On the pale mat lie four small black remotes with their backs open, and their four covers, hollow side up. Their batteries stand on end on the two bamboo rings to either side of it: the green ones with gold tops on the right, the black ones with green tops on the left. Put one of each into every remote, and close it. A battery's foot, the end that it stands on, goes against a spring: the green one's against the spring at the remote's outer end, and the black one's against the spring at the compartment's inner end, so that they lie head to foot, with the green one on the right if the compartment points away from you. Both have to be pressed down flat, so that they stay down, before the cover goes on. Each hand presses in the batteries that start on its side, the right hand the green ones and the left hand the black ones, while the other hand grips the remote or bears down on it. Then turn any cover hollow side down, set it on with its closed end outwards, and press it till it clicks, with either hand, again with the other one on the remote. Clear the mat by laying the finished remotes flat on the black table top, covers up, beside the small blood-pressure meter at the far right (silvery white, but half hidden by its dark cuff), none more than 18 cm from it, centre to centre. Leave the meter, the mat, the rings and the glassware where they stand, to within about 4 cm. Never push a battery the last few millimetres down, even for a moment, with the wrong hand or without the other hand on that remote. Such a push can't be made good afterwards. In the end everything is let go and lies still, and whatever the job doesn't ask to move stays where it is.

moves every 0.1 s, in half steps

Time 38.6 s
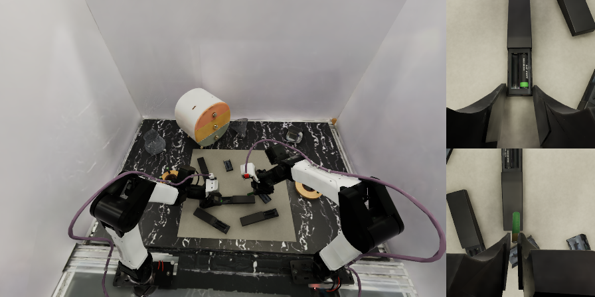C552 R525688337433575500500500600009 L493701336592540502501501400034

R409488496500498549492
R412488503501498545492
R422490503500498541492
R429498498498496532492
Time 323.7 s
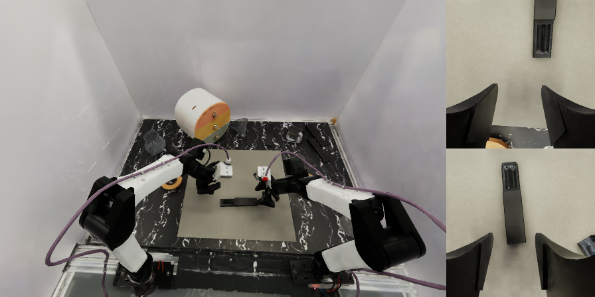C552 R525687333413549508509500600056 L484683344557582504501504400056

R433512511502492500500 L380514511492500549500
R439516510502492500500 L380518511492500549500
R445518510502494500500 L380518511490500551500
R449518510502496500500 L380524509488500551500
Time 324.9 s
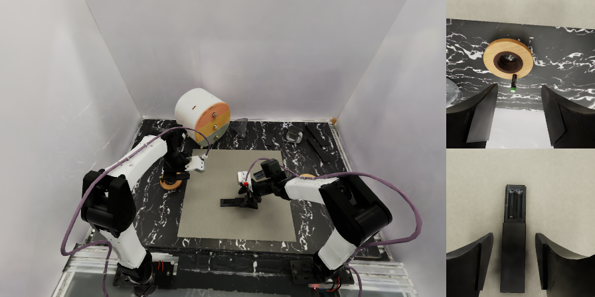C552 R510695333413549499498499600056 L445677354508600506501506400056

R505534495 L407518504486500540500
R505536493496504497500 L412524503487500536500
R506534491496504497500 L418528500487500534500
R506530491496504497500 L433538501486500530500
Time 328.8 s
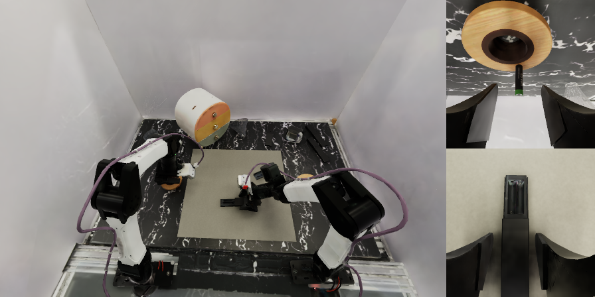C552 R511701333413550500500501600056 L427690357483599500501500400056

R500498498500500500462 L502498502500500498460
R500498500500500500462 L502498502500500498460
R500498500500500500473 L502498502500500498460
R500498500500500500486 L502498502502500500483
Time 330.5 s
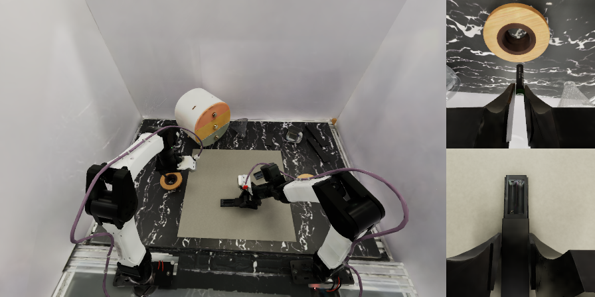C552 R511701332414550500500501600034 L433680358496600504501504400009

L604506437495504442492
L581508451495504454492
L586508458497502453492
L592504465502502447492
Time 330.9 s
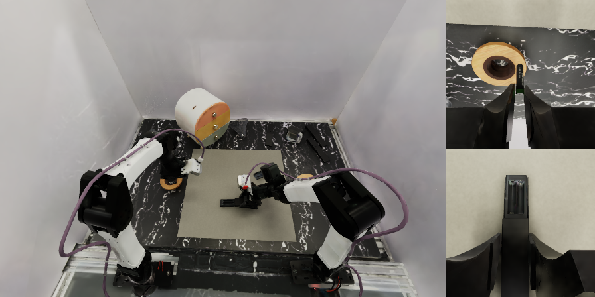C552 R511701332414550500500501600034 L444682351517599501500501400009

L579504473503502456492
L588502468503502452492
L595498472504502448492
L581500473505502456492
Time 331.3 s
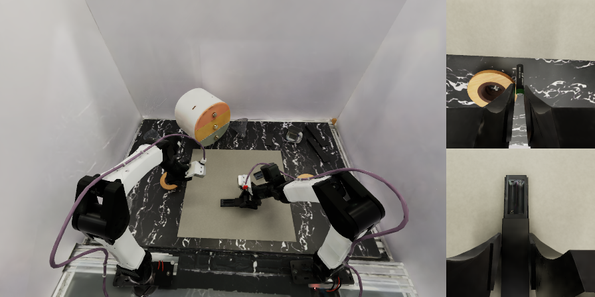C552 R511701332414550500500501600034 L453684346535594500501500400009

L588498468504502450492
L596496470505502444492
L580496475503502454492
L589492473504504450492
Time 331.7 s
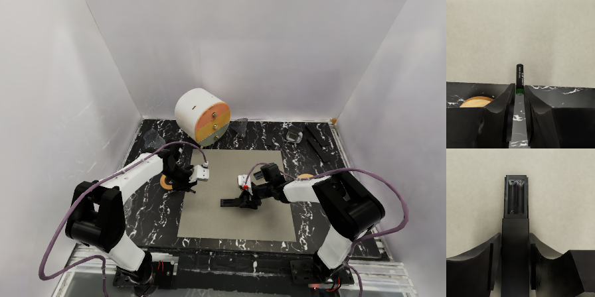C552 R511701332414550500500501600034 L462685342551586500501500400009

L599490475505504444492
L581492473505502452492
L589488471504504448492
L596482476507502442492
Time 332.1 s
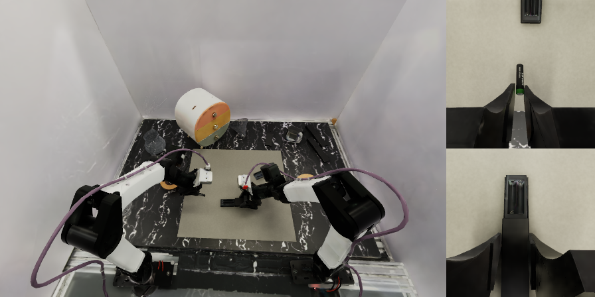C552 R511701332414550500500501600034 L471687338564577501501500400009

L582484479506504450492
L584486478506504450492
L582482486507504453492
L572484486508504459492
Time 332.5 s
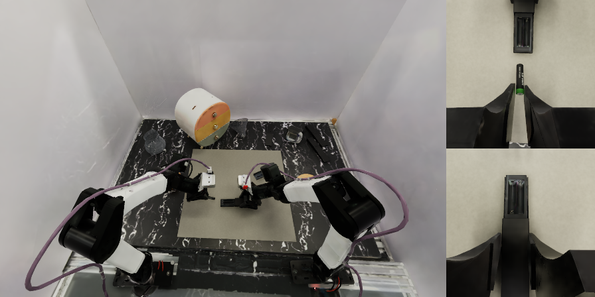C552 R511701332414550500500501600034 L481689334577563502502499400009

L566490487505506466492
L558490495506504471492
L550498494505504476492
L541508488500506480492
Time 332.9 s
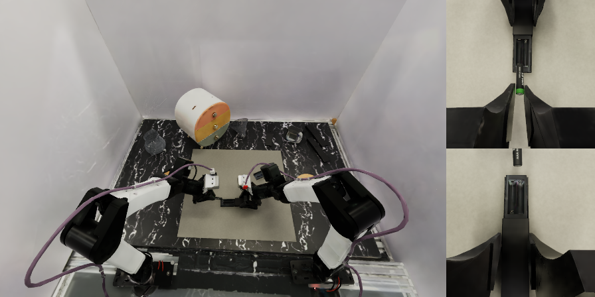C552 R511701332414550500500501600034 L487689334583556503503502400009

L535512487499506485492
L531510488498506487492
L529510485500506488492
L527510487500506490492
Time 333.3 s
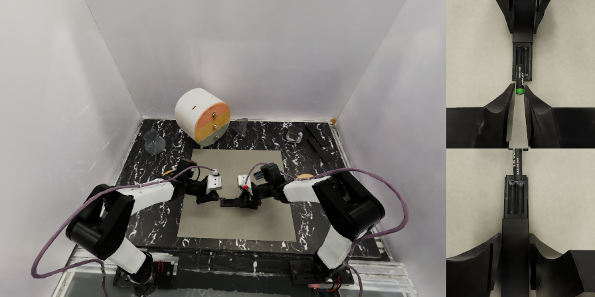C552 R511701332414550500500501600034 L491691334584554503503501400009

L521510486500506492492
L521510488500506492492
L519510487502504492492
L517508487502504492492
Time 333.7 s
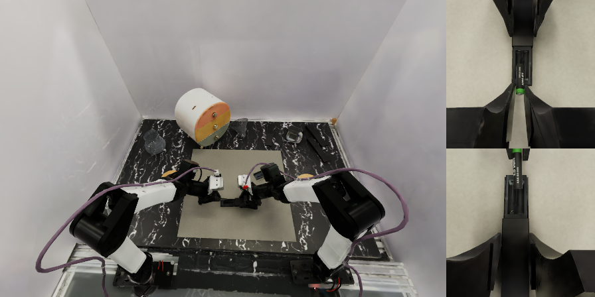C552 R511701332414550500500501600034 L493692334585553503502501400009

L513506486501504494492
L511504488501504494492
L508504489501504496492
L508504489501504496492
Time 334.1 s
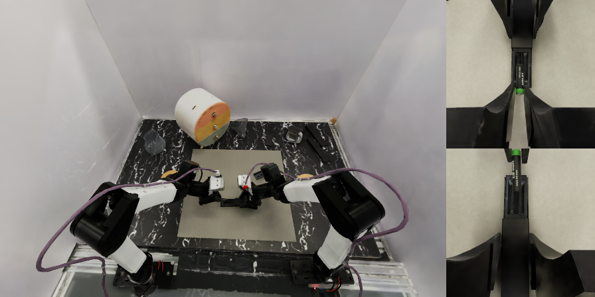C552 R511701332414550500500501600034 L493692334585552503503501400009

L506504489501504496492
L506506489499504496492
L504504491
L503500495
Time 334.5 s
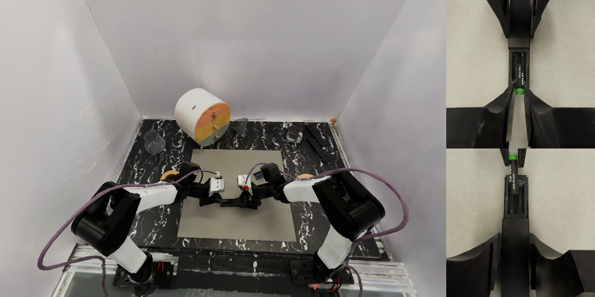C552 R511701332414550500500501600034 L494693333585552502502502400009

L505496497
L503496496
L503496496
L500498498
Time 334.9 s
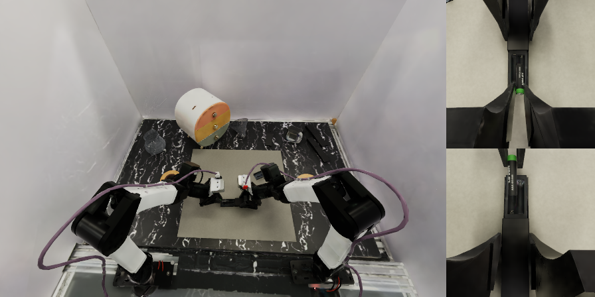C552 R511701332414550500500501600034 L494693333586551501501501400009

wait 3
L500504500
L502506498
L506512499500500502492
L509516498
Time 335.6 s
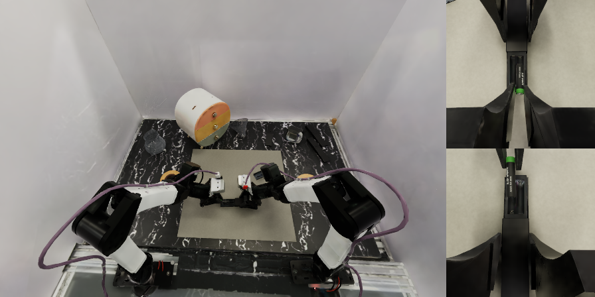C552 R511701332414550500500501600034 L495693332586550500500501400009

L506514499
L507514504
L509512506
L509514508
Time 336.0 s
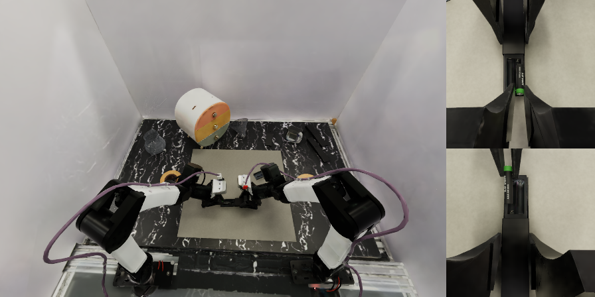C552 R511701332414550500500501600034 L497695332587550499499500400009

L509514508
L505510507
L501510506501496504492
L499510506501496506492
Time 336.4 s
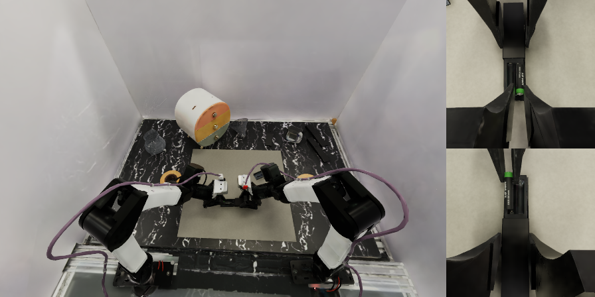C552 R511701332414550500500501600034 L498695332587549499498501400009

L497510505501496506492
L495510507501496506492
L495510507501496506492
L495510505501496506492
L497508505501496504492
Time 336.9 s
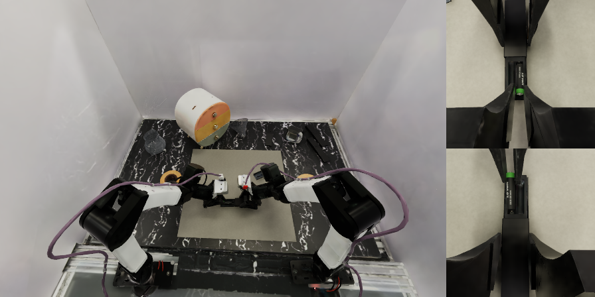C552 R511701332414550500500501600034 L498696332586550500499501400009

L498504502
hold
hold
hold
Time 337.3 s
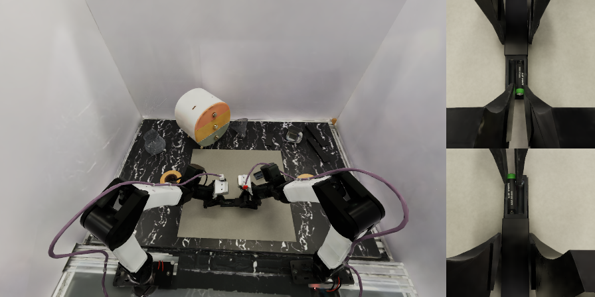C552 R511701332414550500500501600034 L497697332586552501500501400009

hold
L500498500500500500514
L500496500500500500506
L500498500500500500505
hold
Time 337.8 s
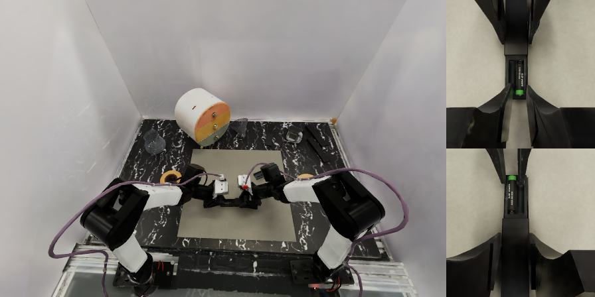C552 R511701332414550500500501600034 L497697332586552501500501400015

hold
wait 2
L500498500500500500493
L500496500500500500493
hold
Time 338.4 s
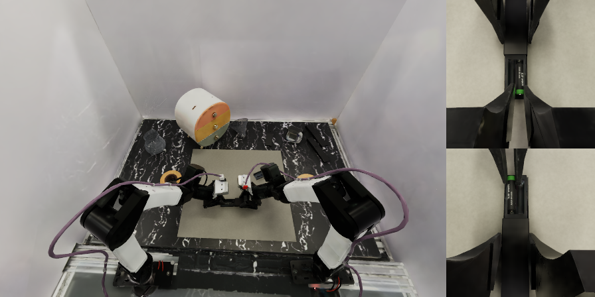C552 R511701332414550500500501600034 L497697332585552501500501400009

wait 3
L502500500
L504504501
L508508500498500500500
L513512498
L515516497498502502500
L517520497496502501500
